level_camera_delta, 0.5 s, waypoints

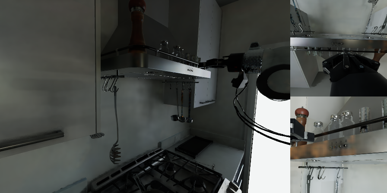R 265 -102 617, -70 -4 71, -71 0 -70, 0. Camera 693, 0 9 100, 100 -2 0

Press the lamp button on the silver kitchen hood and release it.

R521514484497500498540
